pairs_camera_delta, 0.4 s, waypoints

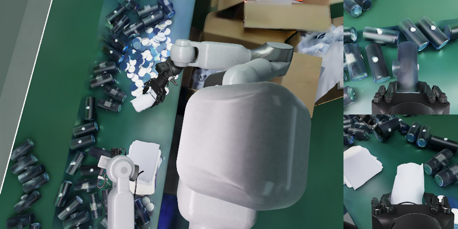R -111 -62 1097, -49 57 65, -60 -77 22, 71. L -279 189 1075, -41 2 91, 29 -95 14, 47. Camera 1183, 0 -15 -99

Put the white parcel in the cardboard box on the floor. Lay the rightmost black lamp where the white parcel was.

R: position x=+110 y=-85 z=+6 rotation rx=+2.7 ry=+2.8 rz=+4.4 grip=-40 | L: position x=+46 y=-50 z=+6 rotation rx=-0.3 ry=+1.7 rz=+9.7 grip=-46
